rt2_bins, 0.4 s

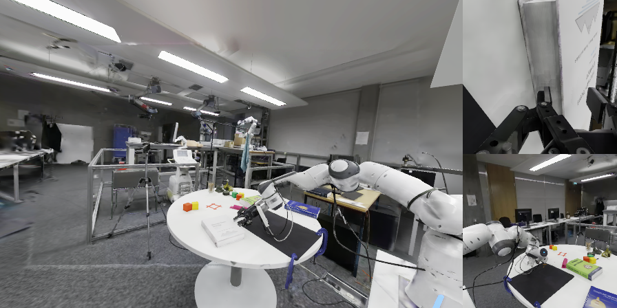R 789 196 44, 36 77 -53, 22 48 85, 45. Camera 149 871 547, 74 -67 -7, -67 -74 8

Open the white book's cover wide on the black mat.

0 129 136 146 128 128 128 123
